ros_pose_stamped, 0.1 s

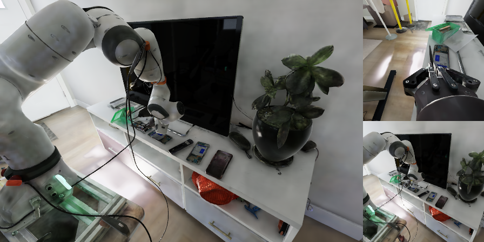R 517 75 50, 0 83 -56, 100 -1 -2, 10. Camera -95 -589 631, 72 44 -54, 48 -87 -8
pose: {position: {x: 0.5175, y: 0.0745, z: 0.0497}, orientation: {x: -0.630, y: -0.618, z: -0.329, w: 0.337}}
gripper: {position: 0.0101}

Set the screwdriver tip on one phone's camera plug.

pose: {position: {x: 0.5302, y: 0.0707, z: 0.0538}, orientation: {x: -0.661, y: -0.580, z: -0.357, w: 0.315}}
gripper: {position: 0.0002}
